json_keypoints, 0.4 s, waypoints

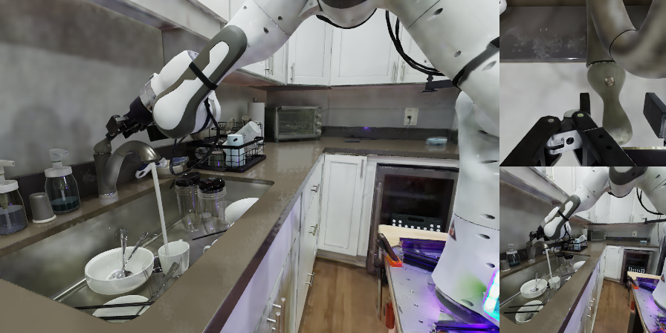R 861 -24 197, 84 -3 -54, 3 100 0, 52. Camera 239 534 278, 35 -91 -23, -93 -36 0
{"arm": {"points": [760.1, -20.6, 261.8, 860.3, -59.6, 197.6, 862.4, 12.0, 197.3]}}

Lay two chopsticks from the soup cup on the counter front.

{"arm": {"points": [690.3, 12.1, 324.9, 783.5, -22.5, 248.7, 780.7, 49.2, 246.5]}}
